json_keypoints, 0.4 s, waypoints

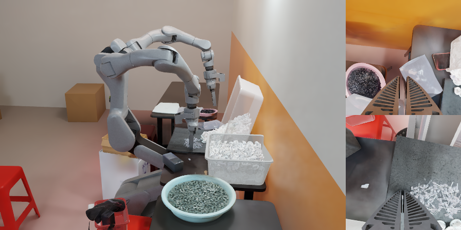R 421 -96 15, 1 -3 -100, -12 99 -3, 3. L 557 384 125, 17 -6 -98, 9 -99 8, 17. Camera 492 -1764 819, -10 93 -34, 99 10 0
{"right": {"points": [419.9, -92.4, 134.7, 422.4, -107.8, 15.2, 419.5, -84.5, 14.4]}, "left": {"points": [536.0, 391.2, 243.3, 558.3, 365.7, 126.7, 555.1, 402.4, 123.9]}}

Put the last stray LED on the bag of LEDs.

{"right": {"points": [417.2, -92.1, 138.8, 419.5, -105.6, 19.1, 417.0, -85.8, 18.5]}, "left": {"points": [535.9, 391.1, 243.3, 558.4, 365.2, 126.7, 555.0, 402.7, 123.9]}}
